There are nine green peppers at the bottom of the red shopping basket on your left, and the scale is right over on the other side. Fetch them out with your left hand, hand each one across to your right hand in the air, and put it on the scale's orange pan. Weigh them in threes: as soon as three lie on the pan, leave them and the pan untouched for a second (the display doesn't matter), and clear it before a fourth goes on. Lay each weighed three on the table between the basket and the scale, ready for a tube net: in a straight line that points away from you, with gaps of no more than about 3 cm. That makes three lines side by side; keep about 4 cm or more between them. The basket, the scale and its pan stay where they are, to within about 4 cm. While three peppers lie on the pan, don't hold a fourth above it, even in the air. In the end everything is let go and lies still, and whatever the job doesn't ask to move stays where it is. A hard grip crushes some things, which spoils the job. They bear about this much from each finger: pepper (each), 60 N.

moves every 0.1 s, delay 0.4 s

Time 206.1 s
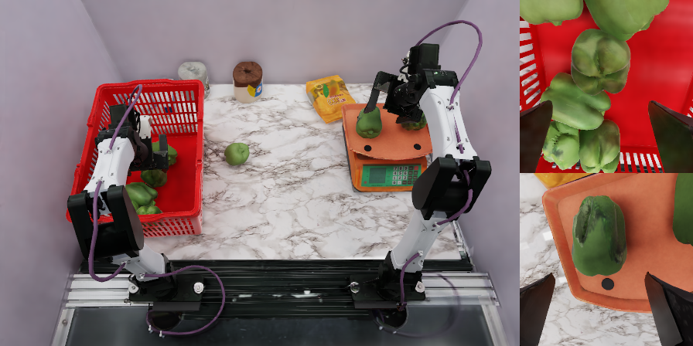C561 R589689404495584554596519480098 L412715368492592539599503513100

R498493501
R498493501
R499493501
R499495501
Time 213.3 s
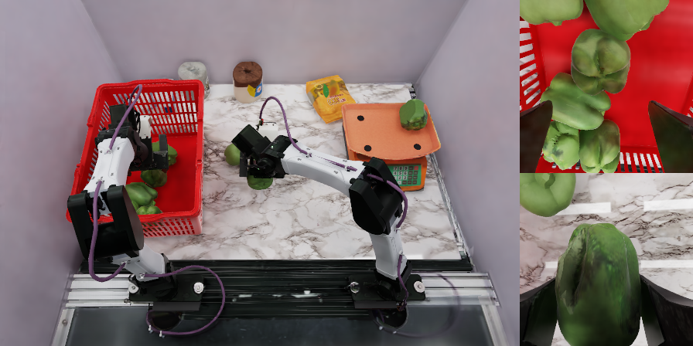C561 R494721370490584554599510503076 L412715368492592539599503513100

R487502514507503504490
R489496513506503504490
R491493512506503504490
R492494510505503503490
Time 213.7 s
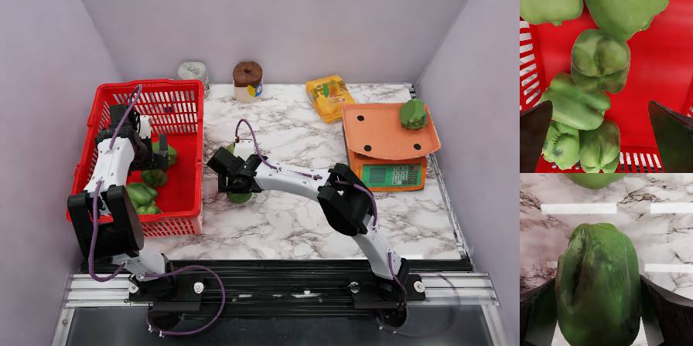C561 R480733365488583555599510506076 L412715368492592539599503513100

R493494510505503503490
R493494509505503503490
R493494509505502503490
R494495508504502503490
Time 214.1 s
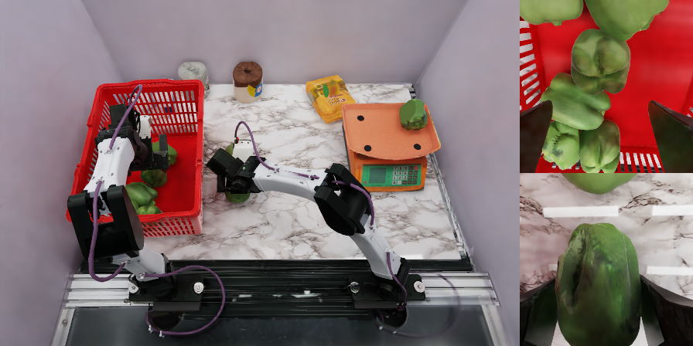C561 R479734366488582556599511505076 L412715368492592539599503513100

R495495506503501502490
R496496504
R497496502
R498497501
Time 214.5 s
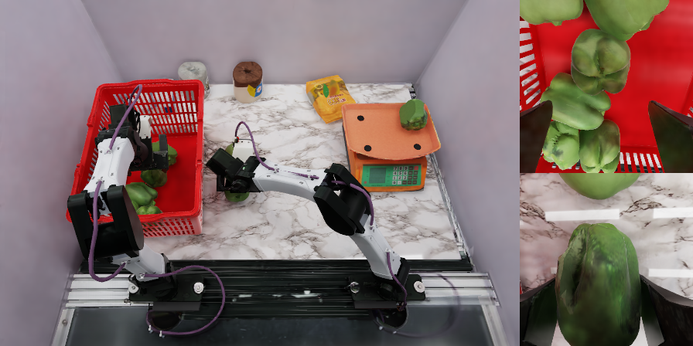C561 R479734367488580558599512504076 L412715368492592539599503513100

R499498500
hold
hold
hold
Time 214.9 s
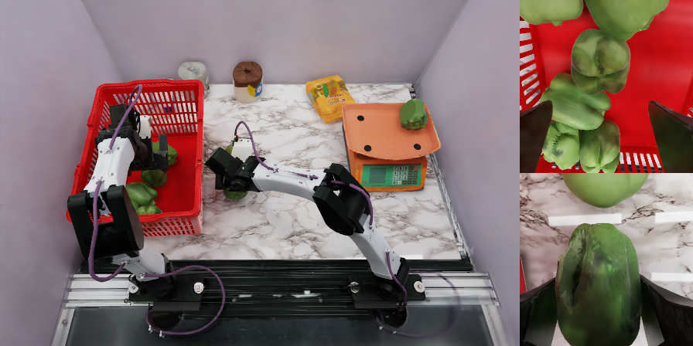C561 R478733368487579560599513503076 L412715368492592539599503513100

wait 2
R499505502
R497510505500500501490
R499514505
R501517503499500500490
R503513502
R504511501
R505510501
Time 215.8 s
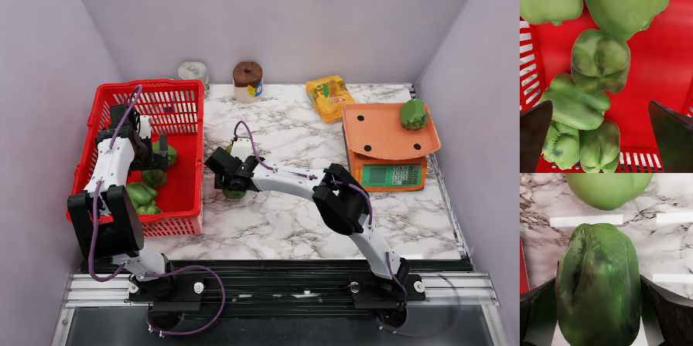C561 R477733369487578561599514503076 L412715368492592539599503513100

R506510501
R506510500499500498514
R506509500499500498512
R505509499498500498511
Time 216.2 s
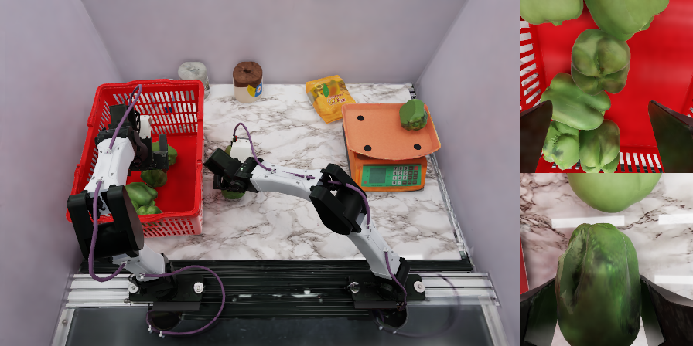C561 R476735370486578561599515503076 L412715368492592539599503513100

R507510499498500497500
R507510497498499497500
R507510497498499497500
R505507497498499498510
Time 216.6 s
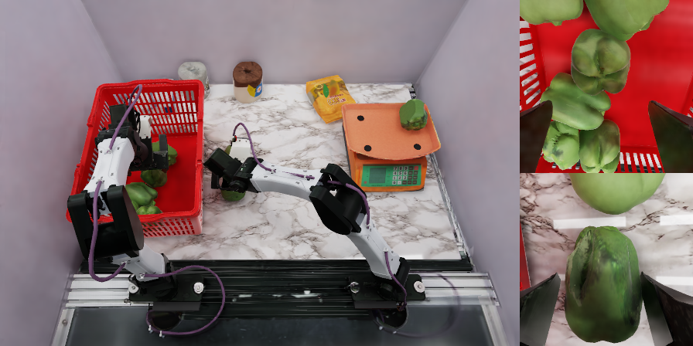C561 R475735370485577562599516503087 L412715368492592539599503513100

R501502499499499499510
R500500499499499500508
hold
hold
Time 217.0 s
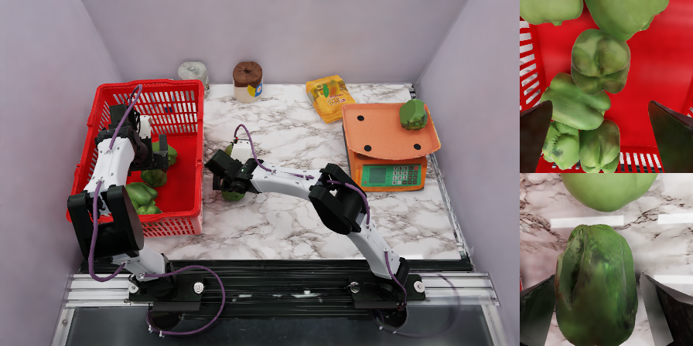C561 R477737370487578561599515503088 L412715368492592539599503513100

hold
R504494494499500498500
R508487491498501497500
R513468483498501496500
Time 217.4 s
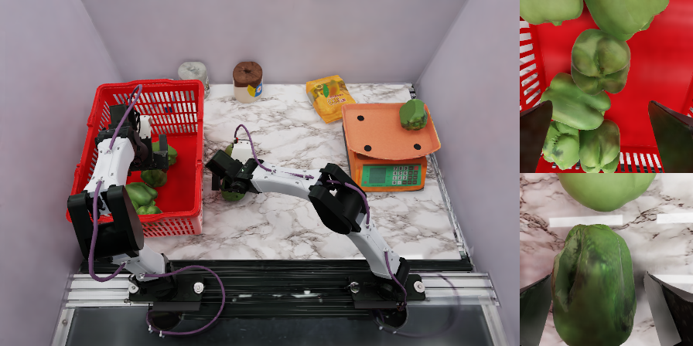C561 R477737370487578561599514504096 L412715368492592539599503513100

R516448480499501497500
R513429477500501500500
R506415478503500504500
R512417488505501509500
